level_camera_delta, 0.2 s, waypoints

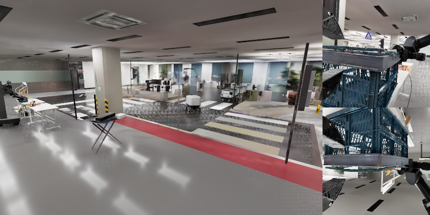R -4804 953 5682, -51 1 86, -1 -100 0, 59. L -5113 945 5923, 94 4 -34, -6 100 -5, 57. Camera 1100, 0 22 98, 100 0 0

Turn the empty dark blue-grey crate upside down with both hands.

R500500500500500500499 L504510509506501493501
